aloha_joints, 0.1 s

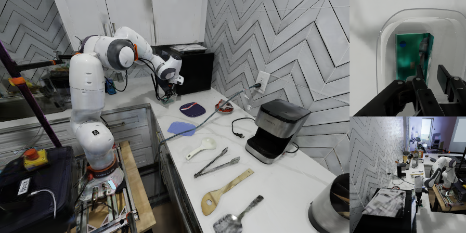R joints 20 15 12 -111 24 133 4, 516 390 56, -8 38 -92, -17 91 39, 26. Camera 115 -564 573, 36 74 -57, 89 -45 -2
[0.344, 0.255, 0.210, -1.942, 0.420, 2.323, 0.078, 0.30]

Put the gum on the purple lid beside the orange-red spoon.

[0.349, 0.283, 0.214, -1.932, 0.424, 2.339, 0.076, 0.30]
